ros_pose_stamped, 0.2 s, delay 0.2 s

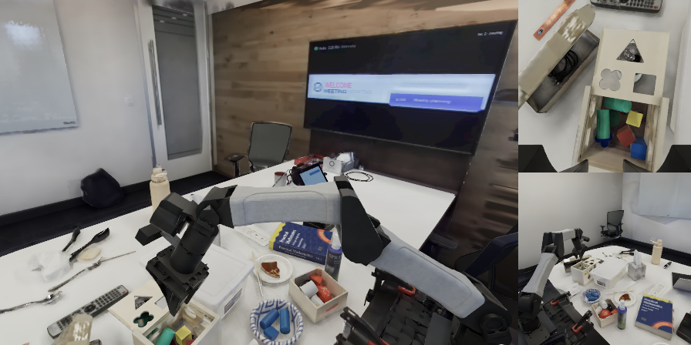R 477 337 218, 38 29 -88, 33 -93 -17, 38. Camera 92 542 669, 62 -71 -34, -75 -66 3
pose: {position: {x: 0.4767, y: 0.3367, z: 0.2184}, orientation: {x: -0.958, y: -0.143, z: -0.219, w: 0.119}}
gripper: {position: 0.0381}

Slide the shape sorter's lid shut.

pose: {position: {x: 0.5188, y: 0.3434, z: 0.2027}, orientation: {x: -0.935, y: -0.142, z: -0.308, w: 0.105}}
gripper: {position: 0.0000}
